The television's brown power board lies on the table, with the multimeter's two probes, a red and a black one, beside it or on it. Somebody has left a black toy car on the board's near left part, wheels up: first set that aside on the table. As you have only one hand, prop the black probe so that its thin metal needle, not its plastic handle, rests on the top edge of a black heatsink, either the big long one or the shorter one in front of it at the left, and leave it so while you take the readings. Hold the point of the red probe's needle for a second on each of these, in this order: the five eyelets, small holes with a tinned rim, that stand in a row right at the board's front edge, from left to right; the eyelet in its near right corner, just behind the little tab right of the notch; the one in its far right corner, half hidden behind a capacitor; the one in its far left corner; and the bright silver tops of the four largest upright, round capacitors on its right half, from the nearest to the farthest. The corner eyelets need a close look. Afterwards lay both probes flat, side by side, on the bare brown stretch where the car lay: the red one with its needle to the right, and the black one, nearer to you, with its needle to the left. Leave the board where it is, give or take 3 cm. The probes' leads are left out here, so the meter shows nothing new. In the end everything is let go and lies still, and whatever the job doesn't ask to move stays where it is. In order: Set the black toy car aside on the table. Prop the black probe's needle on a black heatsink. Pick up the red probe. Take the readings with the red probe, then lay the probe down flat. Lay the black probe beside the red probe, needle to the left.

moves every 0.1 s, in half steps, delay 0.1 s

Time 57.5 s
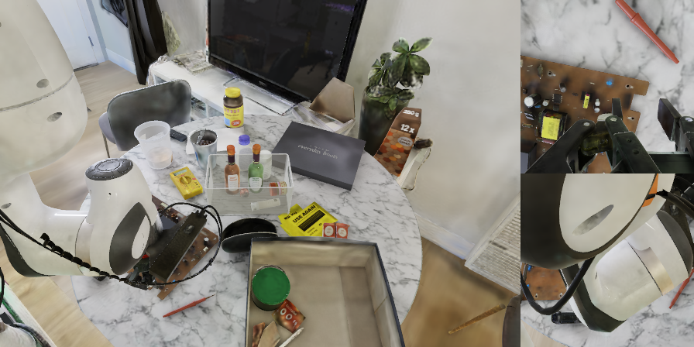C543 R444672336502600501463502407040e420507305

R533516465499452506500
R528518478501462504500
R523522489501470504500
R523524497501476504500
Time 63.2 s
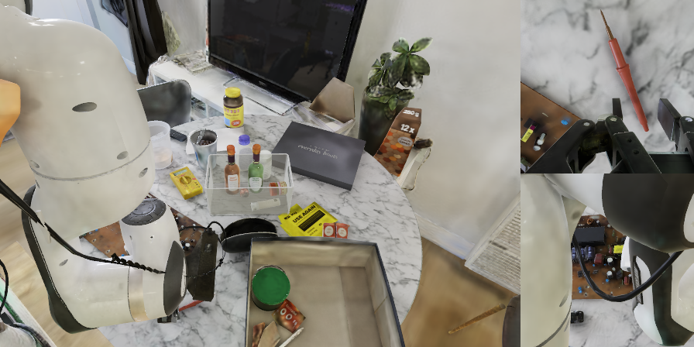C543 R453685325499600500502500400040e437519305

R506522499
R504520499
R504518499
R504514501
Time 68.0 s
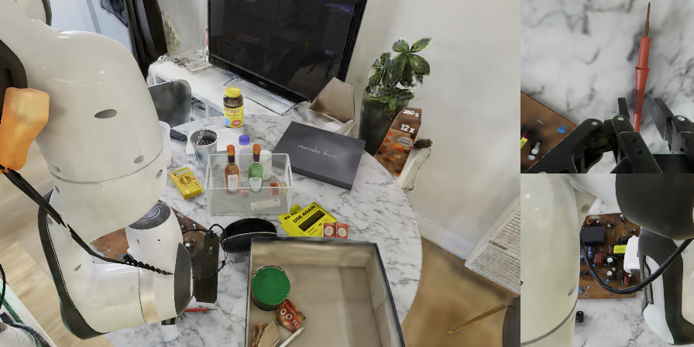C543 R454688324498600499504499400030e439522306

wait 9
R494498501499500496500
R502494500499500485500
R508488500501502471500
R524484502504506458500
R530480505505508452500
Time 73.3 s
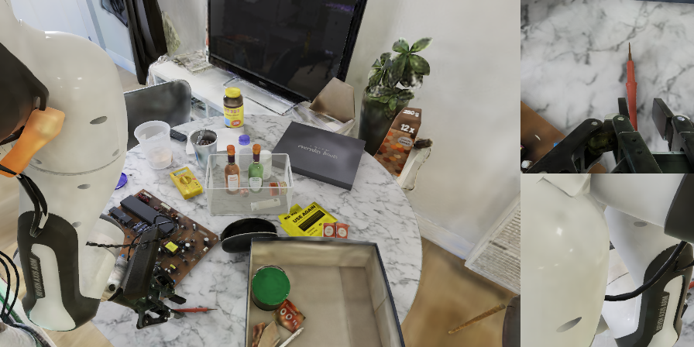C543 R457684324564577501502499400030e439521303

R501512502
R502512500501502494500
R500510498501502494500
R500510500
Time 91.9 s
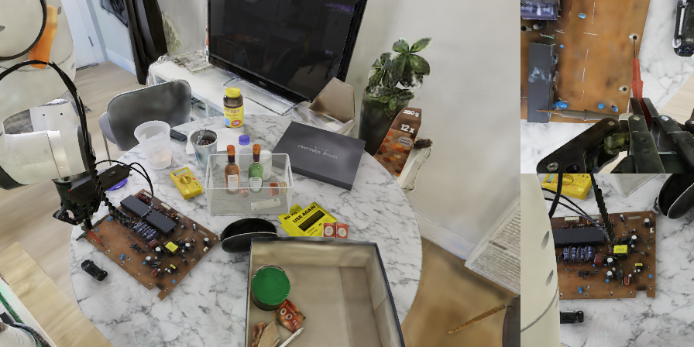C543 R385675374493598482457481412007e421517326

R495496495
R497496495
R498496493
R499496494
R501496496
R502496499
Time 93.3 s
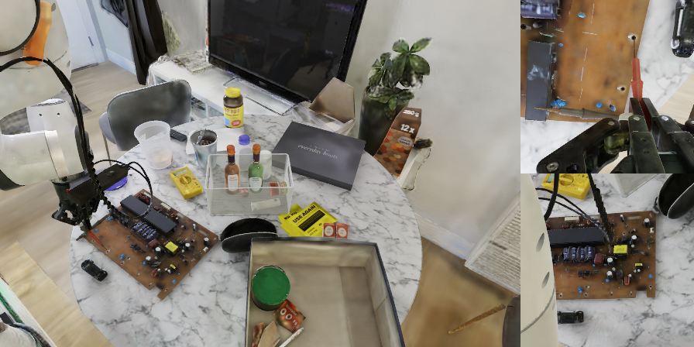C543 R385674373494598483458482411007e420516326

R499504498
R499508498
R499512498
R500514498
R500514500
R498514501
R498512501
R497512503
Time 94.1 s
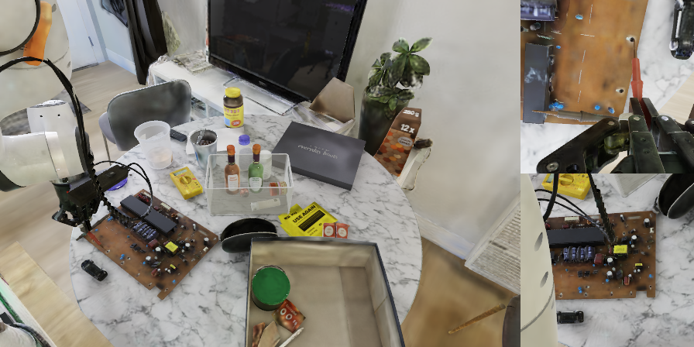C543 R385675372494598482458482411007e420516326

R497510503
R497510503
R497510503
R497508503
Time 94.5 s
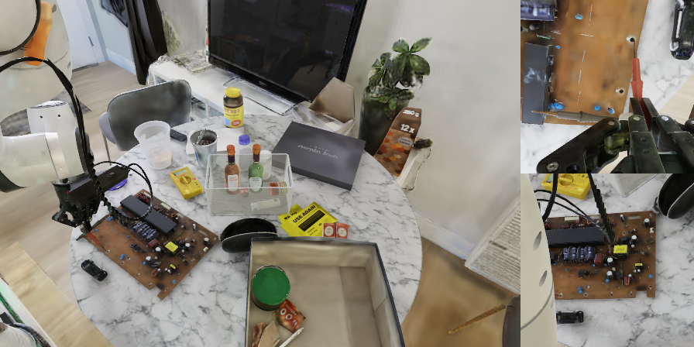C543 R385675372494598482459482411007e420516327

R497506505
R499504506
R499502506
R499502504
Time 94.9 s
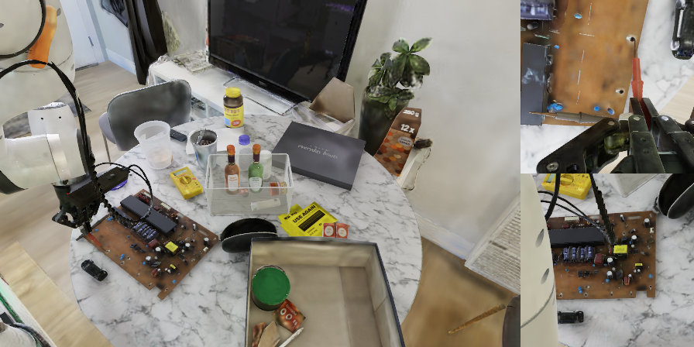C543 R385676372494598483458482411007e421517327

hold
hold
hold
hold
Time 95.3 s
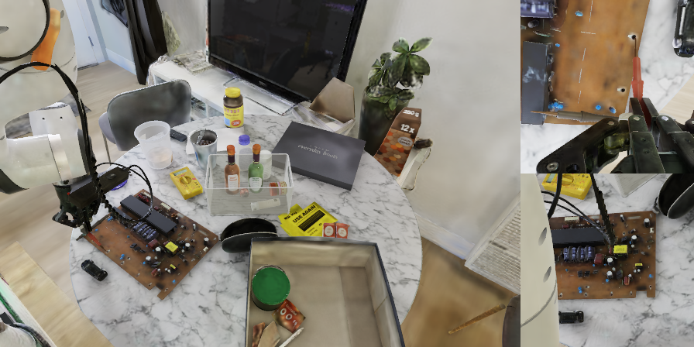C543 R385676373493598483458482411007e421517327

hold
hold
hold
hold
hold
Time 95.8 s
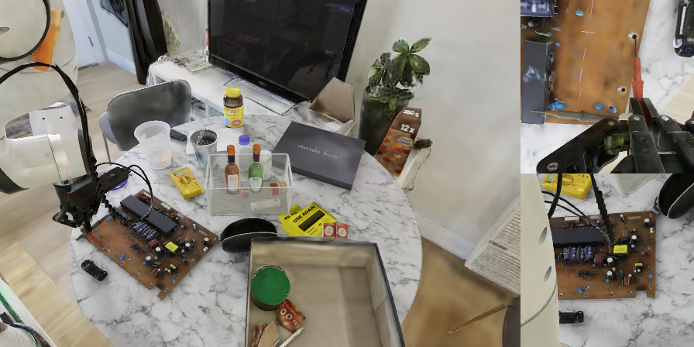C543 R385676373493598483458482411007e421517327

hold
hold
hold
hold
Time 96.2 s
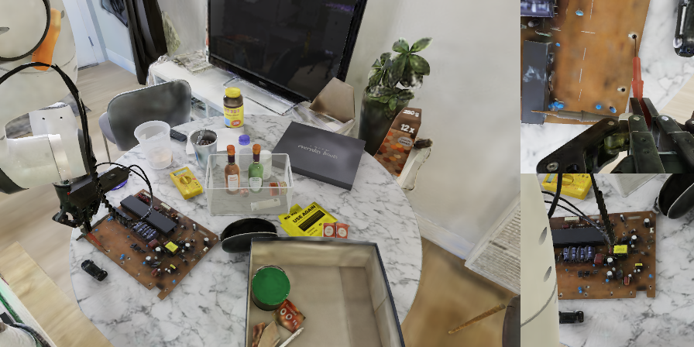C543 R385676373493598483458482411007e421517327

hold
hold
R502488499
R502476499
R522464487
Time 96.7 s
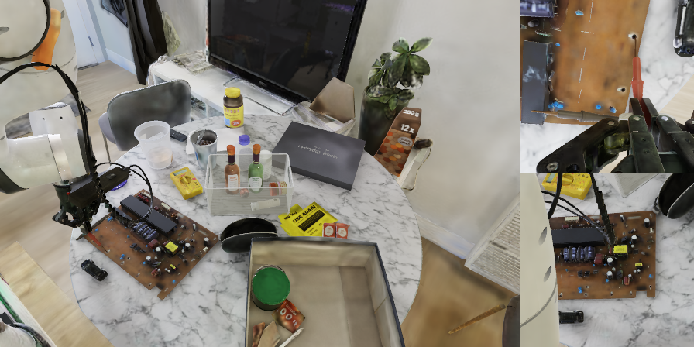C543 R384676373493598483458482411007e421517327

R542454473
R543460467
R550474455
R545488451
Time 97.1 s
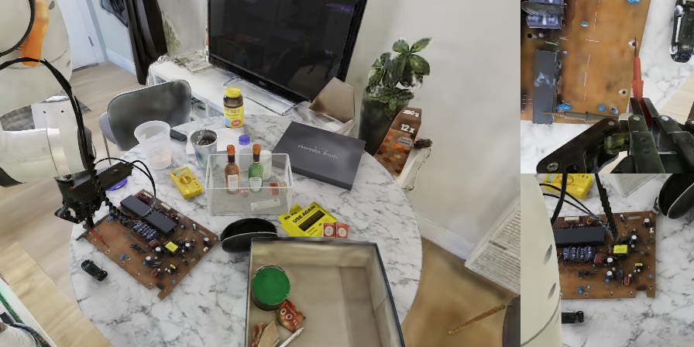C543 R388672372493598483457482411007e421514322

R540494454
R530494462
R526498469
R521502474
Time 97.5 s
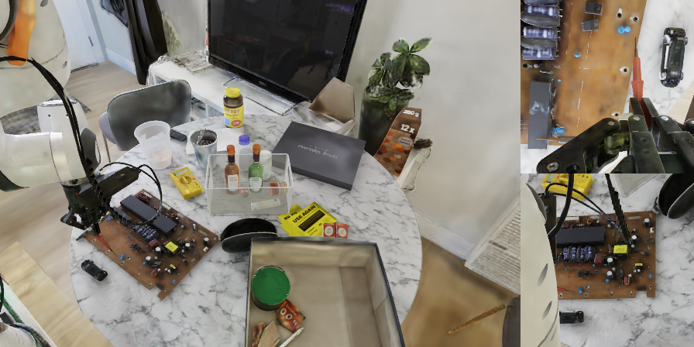C543 R394672367494598481457481412007e421512319

R519504480
R514504483506496501493
R509506490506496501493
R502506492505496503493
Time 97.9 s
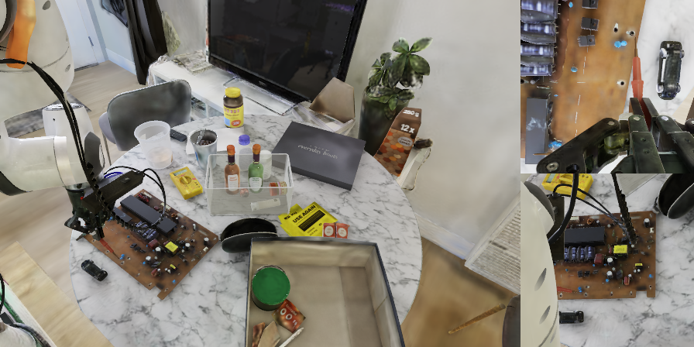C543 R397673365494598481457480412007e421512318

R498508493505496503493
R493508496505496503493
R490508498503498503493
R490508500
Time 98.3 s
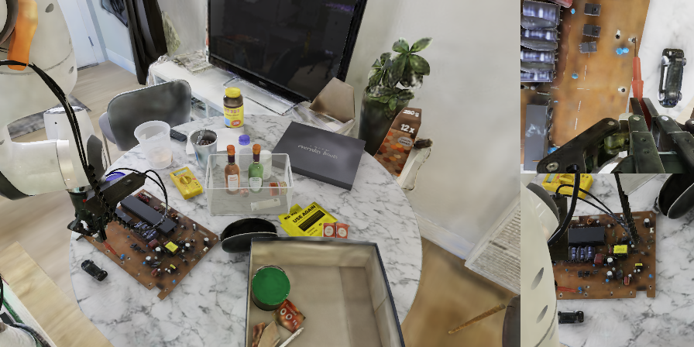C543 R398674364495598481458481411007e421513319

R489506502
R491504502505502503493
R491502504505502503493
R491500504505502503493
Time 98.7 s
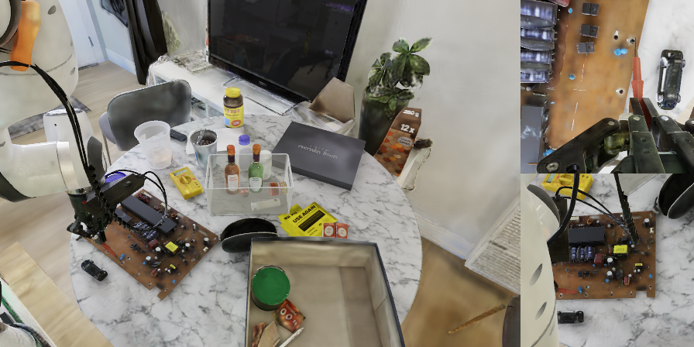C543 R398675364496598481459481411007e421513319

R491500504505502505493
R491500504505502505493
R491500502
R494500499
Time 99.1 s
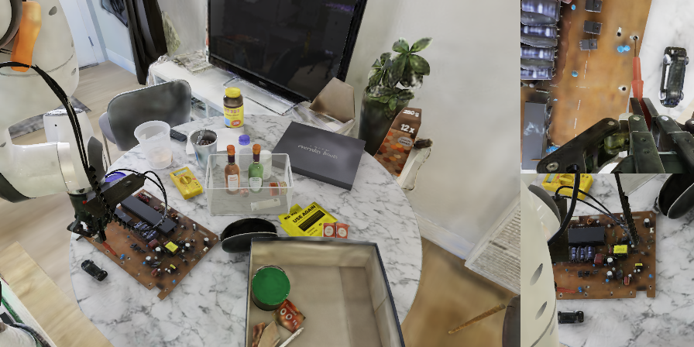C543 R397675365495598482459482411007e422513319

R497500495
R499500496
R501500496
hold
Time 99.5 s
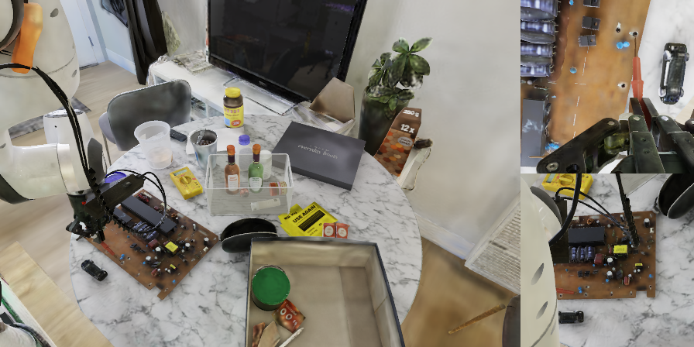C543 R397675365494598483459482411007e422513319

hold
hold
hold
hold
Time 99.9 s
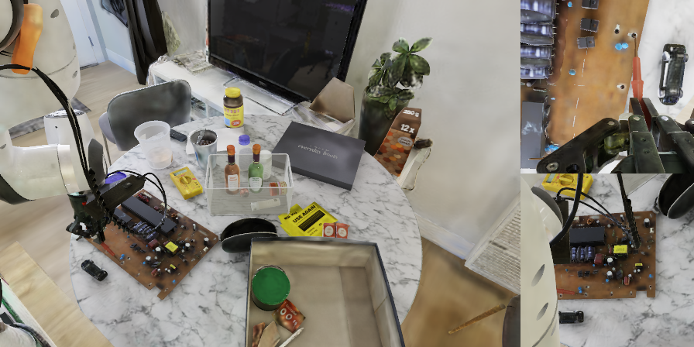C543 R397675364493598483458482411007e422514319

hold
R500502500
R500506498
R500510498
R500512498
R499512498
R496508501
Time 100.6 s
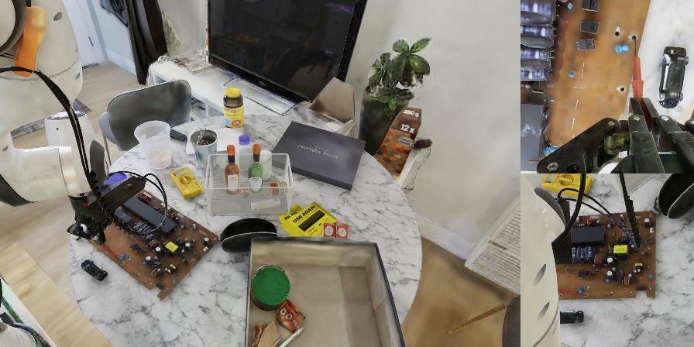C543 R397676364493598483459482411007e423514319

R497506503
R497506503
R497504503
R497504503
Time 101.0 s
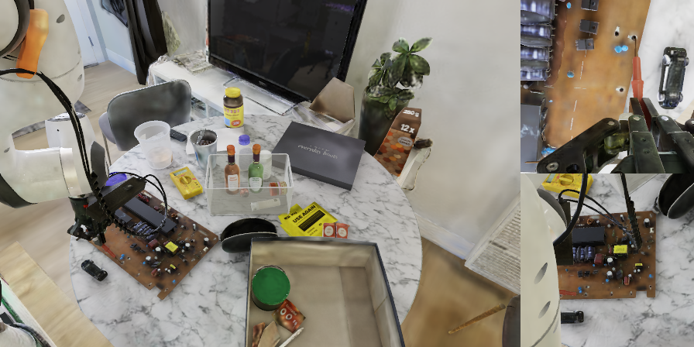C543 R397676363493598483460482410007e423514320

R499504504
R499502504
hold
hold
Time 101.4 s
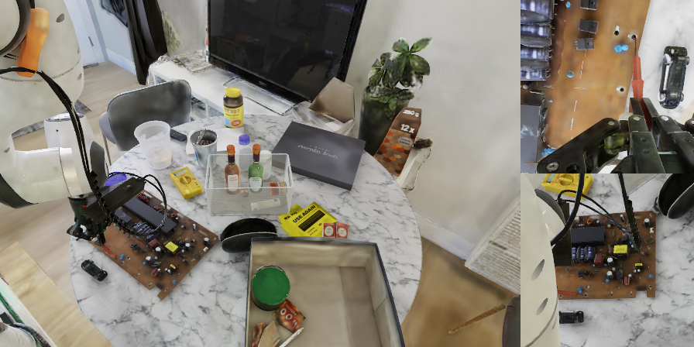C543 R397676364494598483459482411007e423514320

hold
hold
hold
hold
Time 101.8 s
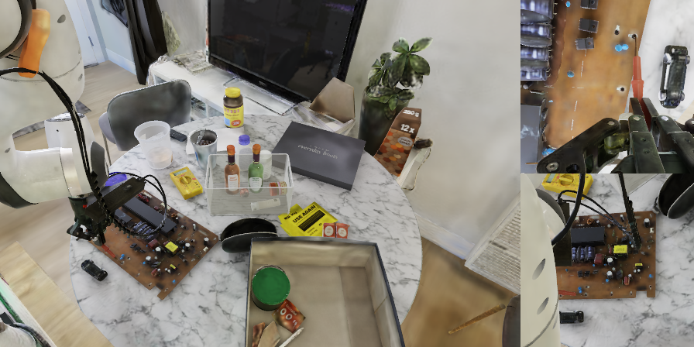C543 R397677364493598483459482411007e423515320

hold
hold
hold
hold
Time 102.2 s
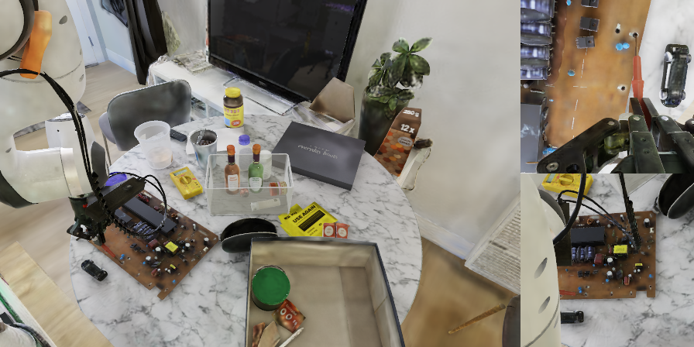C543 R397677364493598483459482411007e423515320

hold
hold
hold
hold
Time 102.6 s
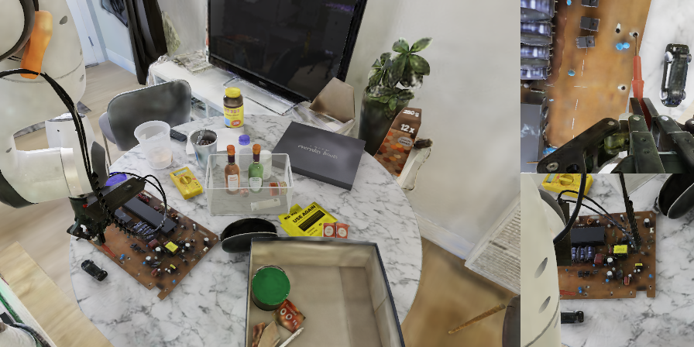C543 R397677364493598483459482411007e423515320

R502488499
R502476499
R523464483
R543456467
R547464460
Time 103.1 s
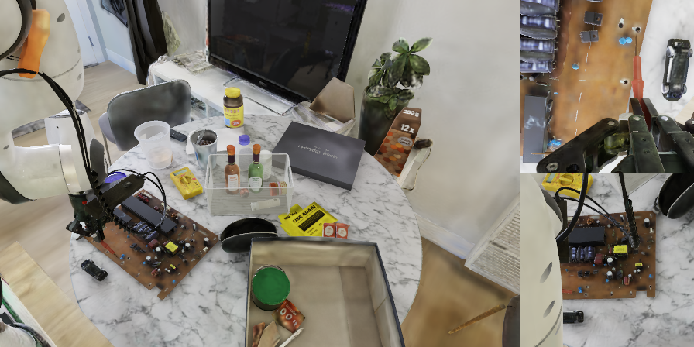C543 R397674366492598484459482411007e423514318

R552478449497500495493
R546490445495498495493
R539496450
R533496459
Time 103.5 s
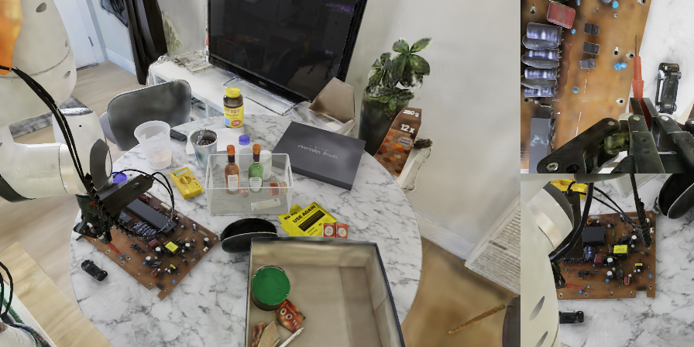C543 R403672362492598484458482411007e422511313

R529502464
R526504467
R524506471
R518506476
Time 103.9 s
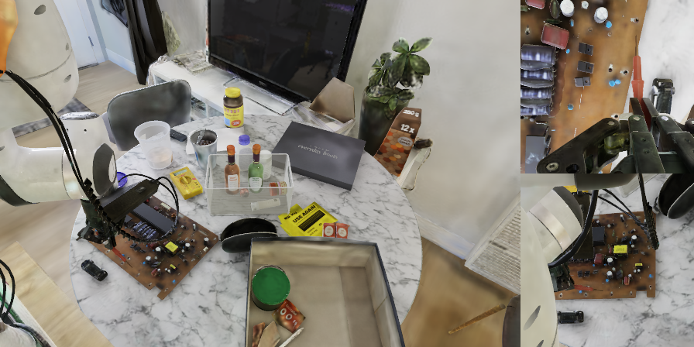C543 R407673358493598482458481411007e422510312

R511508482
R503508486
R498510491
R495510497
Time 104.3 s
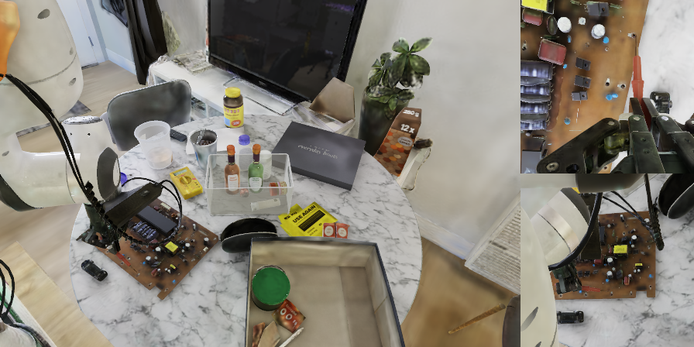C543 R410674356494598481459480411007e423511312

R494510499
R493508502
R495506505
R495504505
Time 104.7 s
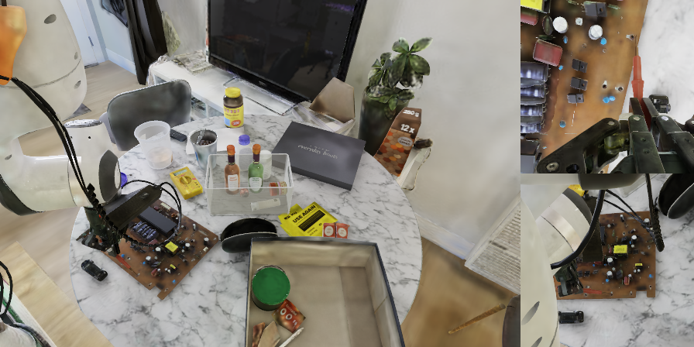C543 R409675355494598481460480411007e423512312

R497502505
R497500505
R497500505
R497500503
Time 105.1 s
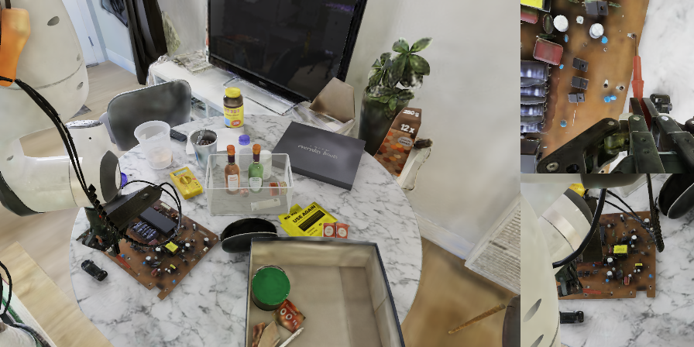C543 R409676355494598481460481411007e424512313

hold
hold
hold
hold
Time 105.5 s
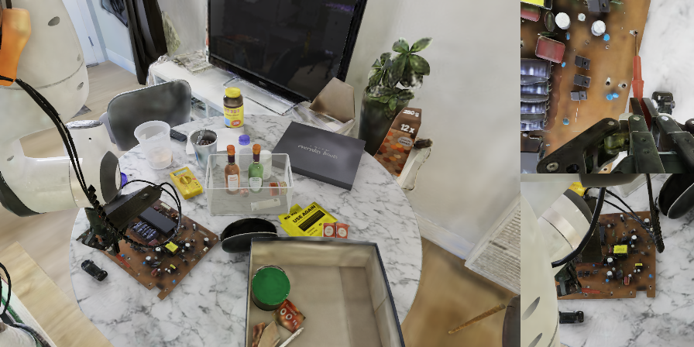C543 R409676356493598482459481411007e424512313

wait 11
R502502499
R502506499
R502510499
R500512500
R498510501
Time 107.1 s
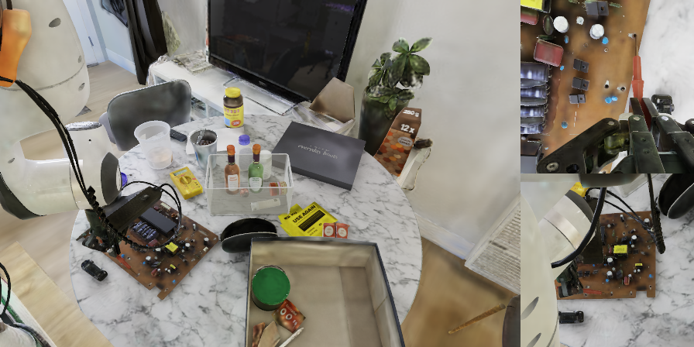C543 R410676355494598482459482411007e424512313

R495508505
R495508505
R495506505
R495506505
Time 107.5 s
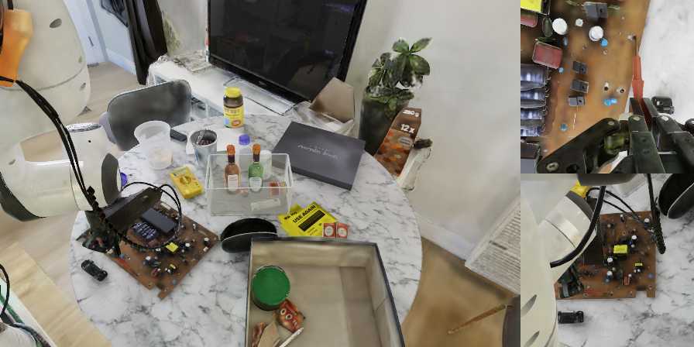C543 R410677355495598482459482411007e424512314

R495506505
R497506505
R499504506
R501504506
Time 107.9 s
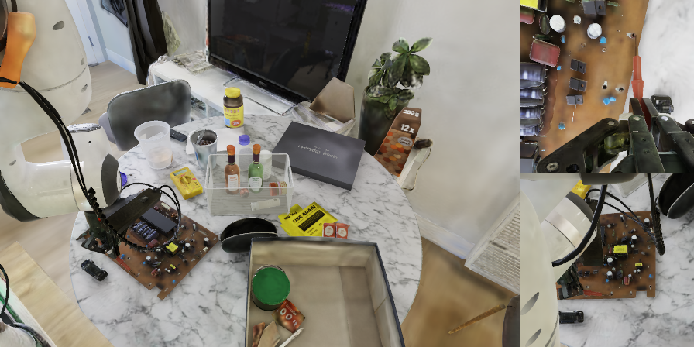C543 R409677355494598482459481411007e424513314

R501502506
R501502504
hold
hold
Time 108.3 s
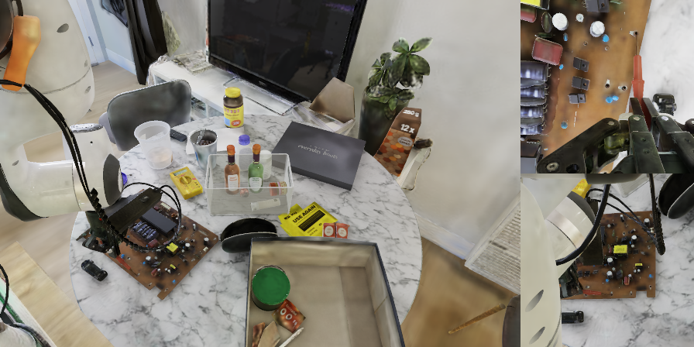C543 R409677356493598483459482411007e425513314

hold
hold
hold
hold
hold
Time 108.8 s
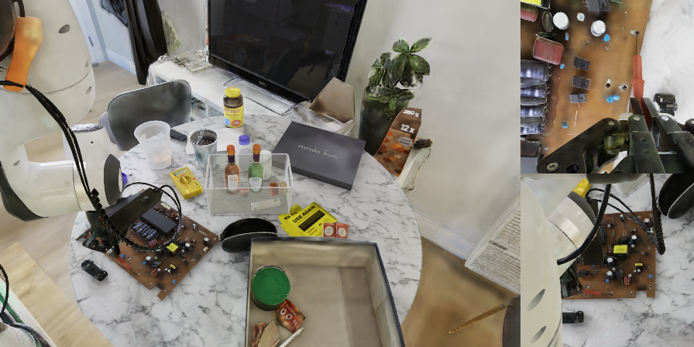C543 R409677356493598483459482411007e425513314

hold
hold
hold
hold
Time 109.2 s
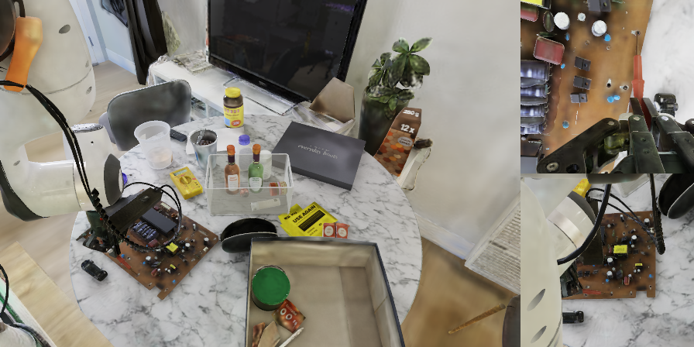C543 R409677356493598483459482411007e425513314

hold
hold
hold
hold
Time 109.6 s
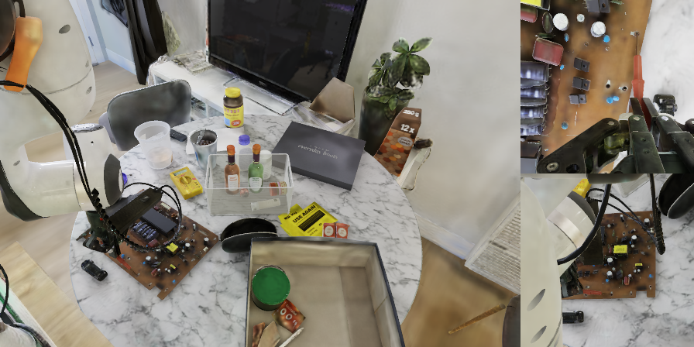C543 R409677356494598482459481411007e425513314

hold
R500488500
R500476500
R514462491502500500493
R532452477
R546460462502502500493
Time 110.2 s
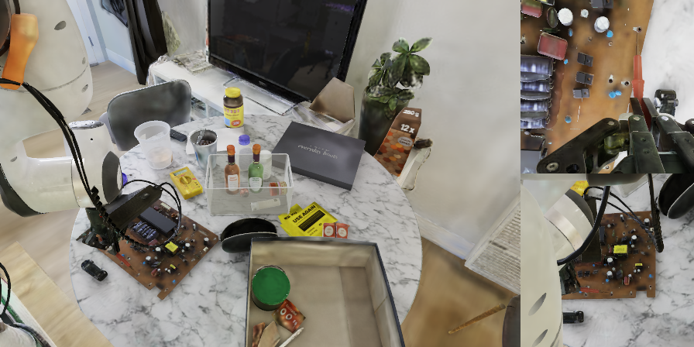C543 R409675357492598483459482411007e425512313

R549474450
R540488452
R521492464
R512498476501500502493
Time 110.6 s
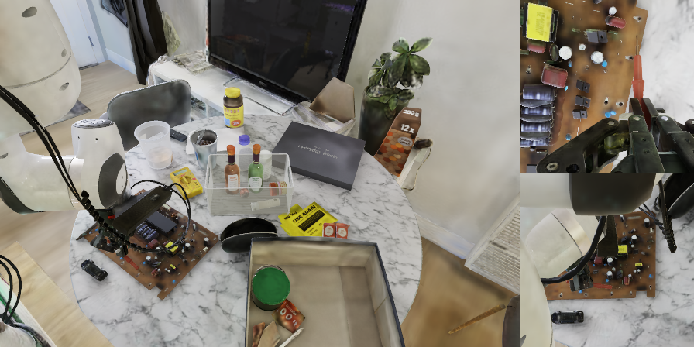C543 R416673353493598483458482411007e422509307

R511502480
R512506482
R508508485
R502510492
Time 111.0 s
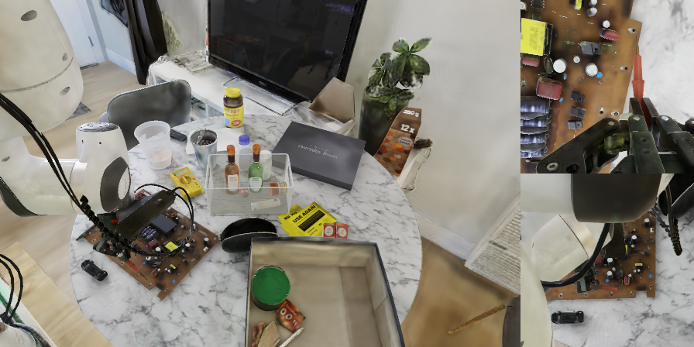C543 R418673350492598482458481411007e422509307

R496510499505500503493
R493512504505500503493
R492510508507502504493
R493510511506502501493
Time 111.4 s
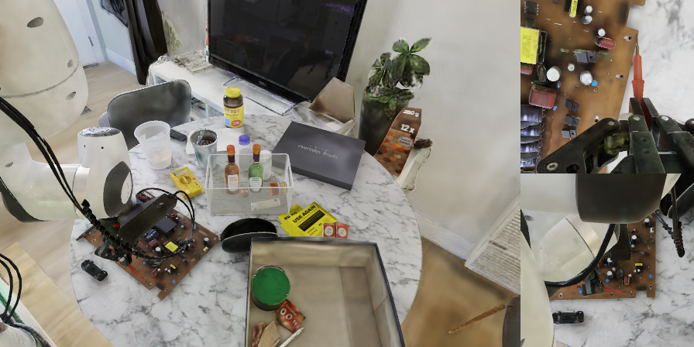C543 R419675348493598481460480411007e423510307

R493506513506504501493
R493504513506504501493e515508496
R495502513506504501493e512506493
R495500511506504501493
